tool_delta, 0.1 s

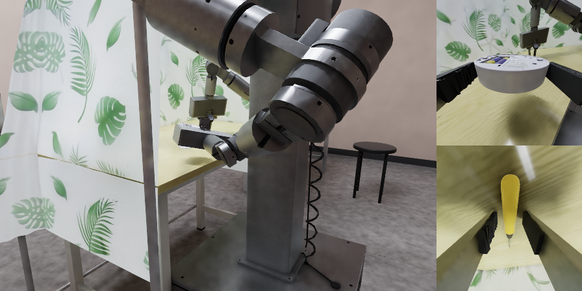R -63 258 1349, -14 95 28, -89 1 -46, 34. L -75 174 904, -32 0 95, 93 22 31, 93. Camera 278, 0 24 97, 100 0 0

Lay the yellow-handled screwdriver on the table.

R500500503500500500499 L500500500500500500486
